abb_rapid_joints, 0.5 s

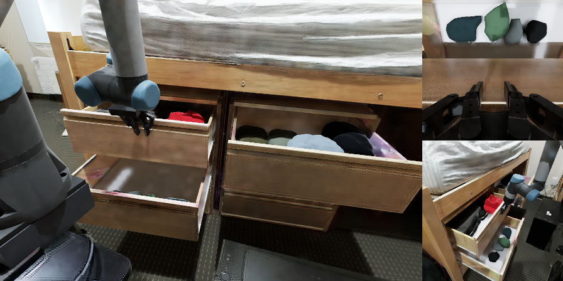R joints -185 -50 137 -191 -86 164, 463 115 -508, 25 5 -97, -21 98 0, 31. Camera -135 -374 -128, 83 28 -49, 34 -94 4
MoveAbsJ [-184.8,-50.2,136.9,-191.1,-85.7,163.7], vmax, fine, tool0;
g_MoveTo 30.9;

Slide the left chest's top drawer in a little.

MoveAbsJ [-183.8,-49.6,133.0,-187.7,-86.0,164.6], vmax, fine, tool0;
g_MoveTo 30.7;
